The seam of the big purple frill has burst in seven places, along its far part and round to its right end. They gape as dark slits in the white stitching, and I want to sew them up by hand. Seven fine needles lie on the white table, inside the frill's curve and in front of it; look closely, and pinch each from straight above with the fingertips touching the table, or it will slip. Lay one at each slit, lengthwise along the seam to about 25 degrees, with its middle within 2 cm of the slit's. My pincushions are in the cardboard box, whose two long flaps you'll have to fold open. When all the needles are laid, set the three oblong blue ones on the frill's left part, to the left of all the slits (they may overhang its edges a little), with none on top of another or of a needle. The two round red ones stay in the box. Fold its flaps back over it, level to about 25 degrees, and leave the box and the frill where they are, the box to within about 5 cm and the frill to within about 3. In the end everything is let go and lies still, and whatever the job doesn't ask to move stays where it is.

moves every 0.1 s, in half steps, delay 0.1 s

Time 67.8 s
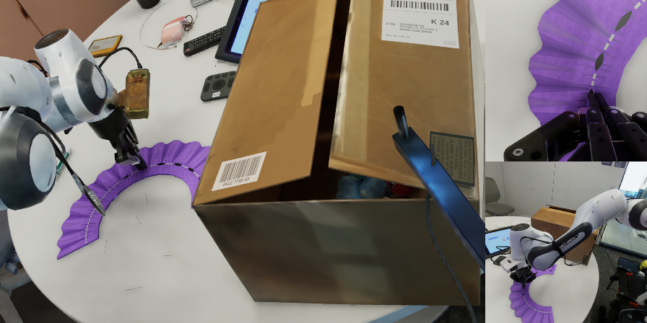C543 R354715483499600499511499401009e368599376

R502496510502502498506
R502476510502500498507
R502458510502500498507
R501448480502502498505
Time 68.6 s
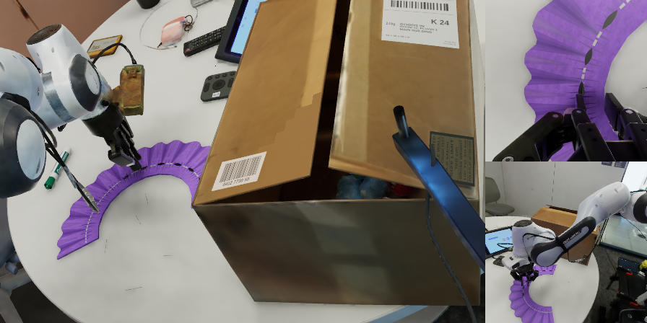C543 R354709479499600500511500401027e370589374

R509478380500508498500
R507480376502510498500
R507480376502510498500
R509478380502508498500
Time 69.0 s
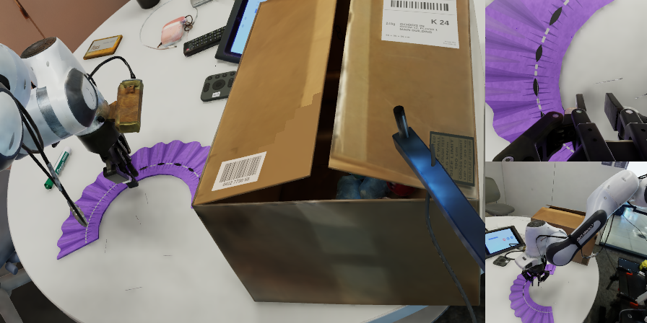C543 R354709464499600498509498400027e372576369

R510476382504508498500
R510476384504508496500
R510476388504508496500
R510476388506508496500
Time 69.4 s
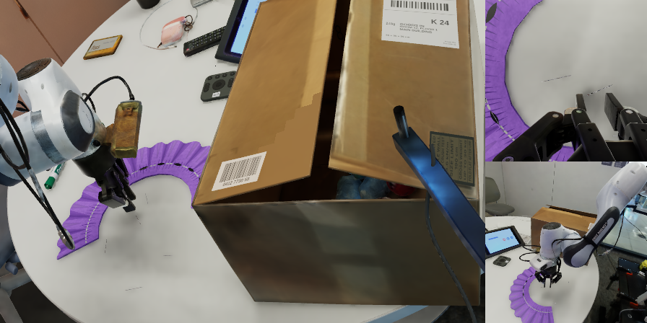C543 R355709448498600497507497400027e373566364

R512476390506508496500
R512476394506508496500
R514476394506508496500
R514476396506508496500
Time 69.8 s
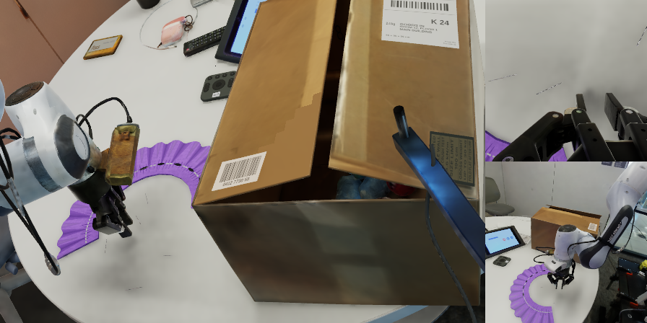C543 R356709433498600497504497400027e373558358

R514476400506508496500
R512480404508508496500
R511484414508508496500
R511488426508508496500
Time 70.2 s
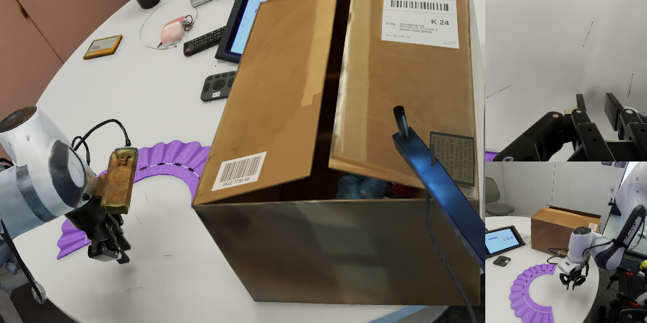C543 R357709418499600497502497400027e373553353

R508488440508506498500
R505486462508506498500
R503492480506504498500
R502498494506504496500
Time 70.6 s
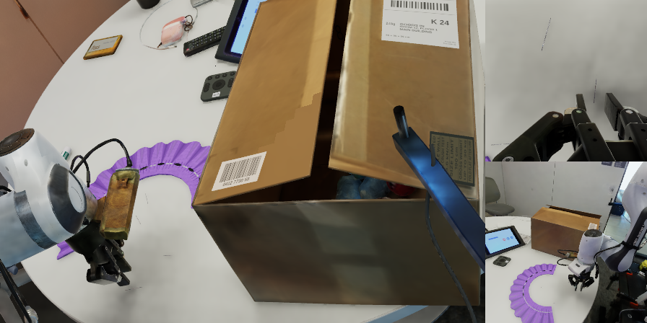C543 R357710409499600497500497400027e372550351

R502504502508504496500
R500506506508504498500
R498510508508504498500
R498514508506504498500
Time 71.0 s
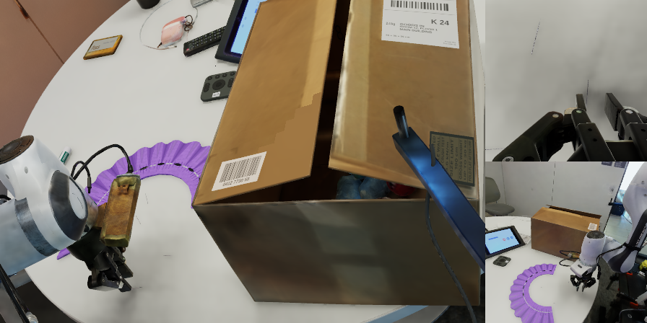C543 R358711407499600497500497400027e372551351

R498516510506504498500
R496514510506504500500
R495508514506504500500
R497504516506502500500
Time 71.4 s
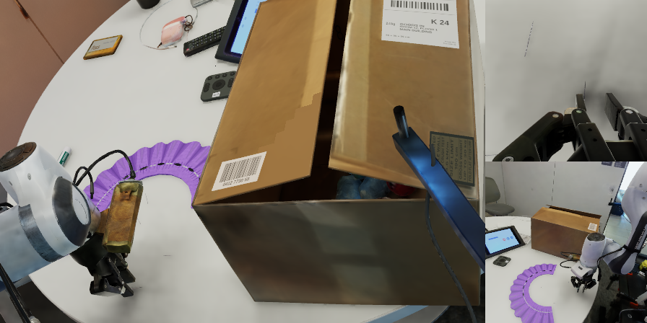C543 R358714406500600497499497400027e371552352

R497500518506502498500
R497498520508502498500
R497496520508502498500
R497496520506502500500
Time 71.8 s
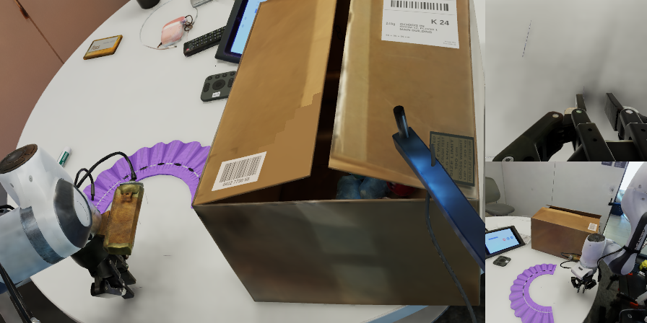C543 R358714406500600498499498400027e371552353

R497498514
R500498512
R500500508
R500500504
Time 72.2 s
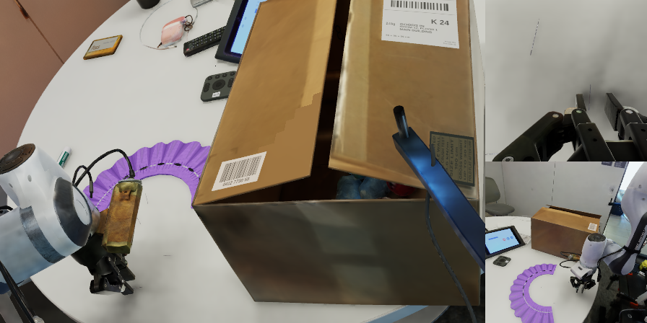C543 R358714408500600499498499400027e371552353

hold
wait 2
R504506500502502500500
R506512500
R506514500502502500491
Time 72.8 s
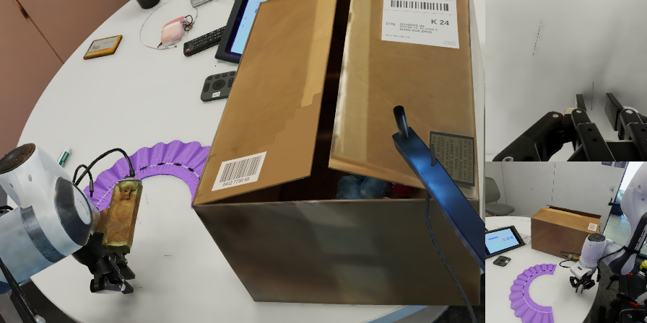C543 R358714408500600500498500400027e371553353

R504516498500500500491
R500514500500500498494
R498512500
R498510502
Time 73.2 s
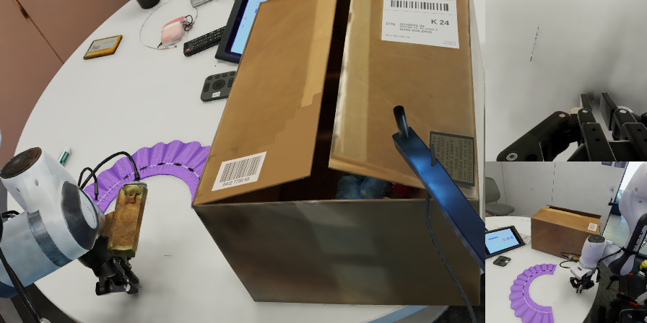C543 R359716408499600500497500400017e371554354

R498508502
R500508502
R500508500
R500510500
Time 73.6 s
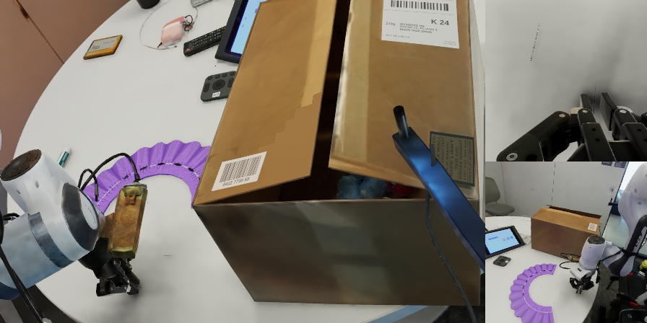C543 R358717408500600501497501400017e371555355

R500510500
R500512500
R500512500
R500510500
R500508498
R500508498500500500494
R500506498500500500494
R500506498500500500492
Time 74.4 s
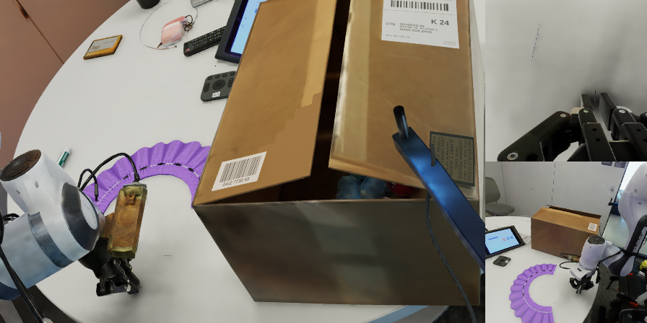C543 R358717408500600501497501400012e370555355

R500506498
R500506498500500500493
R500504498
R500504496
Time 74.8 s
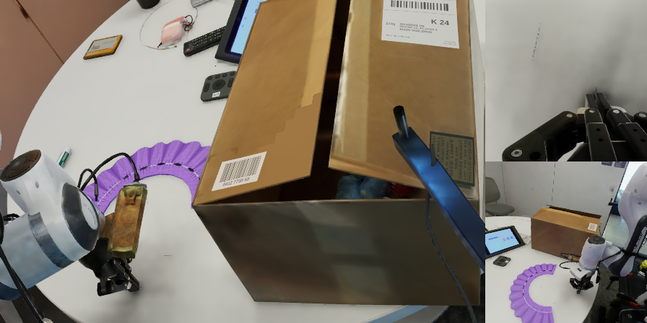C543 R358717409500600501497501400003e370555355

R500504496
R500504496
R500504496
R500504496498500500490
R500504496
R500504496
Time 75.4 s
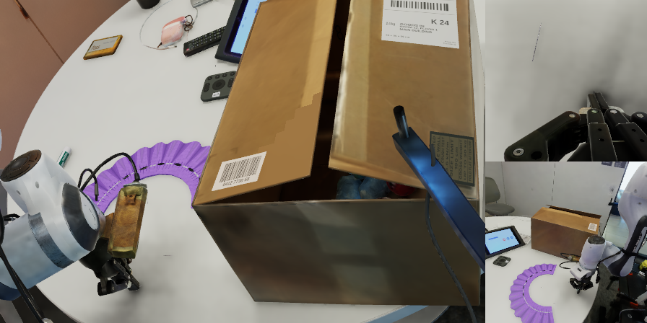C543 R358717409500600501497501400001e371555355

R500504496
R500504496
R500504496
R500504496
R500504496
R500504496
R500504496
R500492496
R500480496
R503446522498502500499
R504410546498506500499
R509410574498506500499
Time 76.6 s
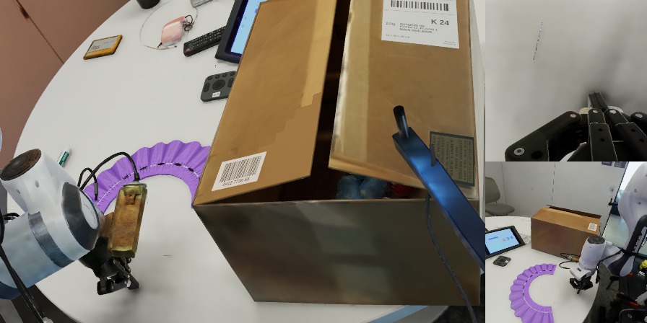C543 R358716410499600501496501400001e371554355

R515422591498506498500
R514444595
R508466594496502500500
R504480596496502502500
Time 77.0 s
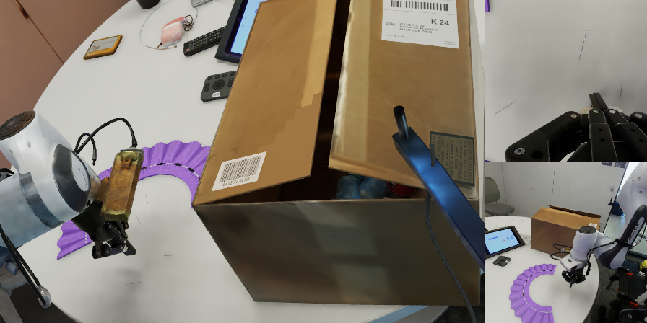C543 R360706424501600502491502400000e373553353

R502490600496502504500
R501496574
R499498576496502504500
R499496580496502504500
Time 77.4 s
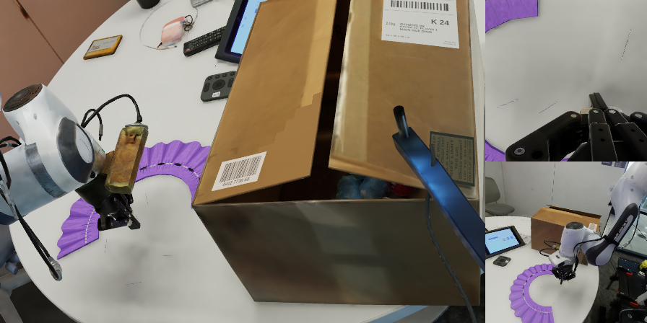C543 R362706436502600502489502401000e374557357

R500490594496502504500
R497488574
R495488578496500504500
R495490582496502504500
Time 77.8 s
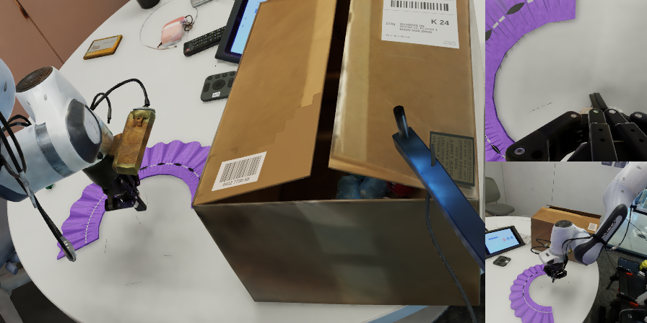C543 R363707448502600502486502401000e375563361

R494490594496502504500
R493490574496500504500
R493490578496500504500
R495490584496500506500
